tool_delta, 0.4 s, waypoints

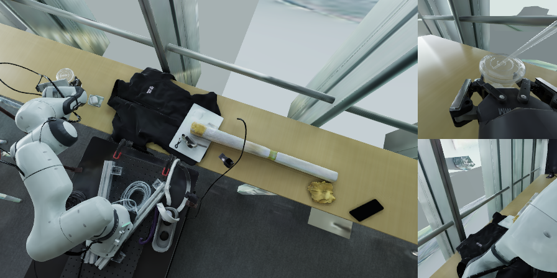R -819 1188 689, -23 39 89, 97 0 25, 82. Camera 1270, 0 96 26, 100 0 0

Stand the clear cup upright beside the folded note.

R500501501500500500506
